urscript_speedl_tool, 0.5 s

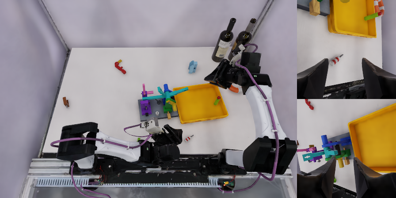R 254 722 502, -41 64 65, 78 62 -11, 30. L 96 851 302, 37 38 85, 68 -74 3, 52. Camera 970, -2 87 49, 100 3 0

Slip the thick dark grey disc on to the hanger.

speedl(in_tool([0.002, 0.000, -0.002, 0.00, 0.01, 0.00]), a=5) # right
rq_move(161) # right
speedl(in_tool([0.159, -0.186, -0.085, 0.57, -0.28, 0.92]), a=5) # left
rq_move(96) # left
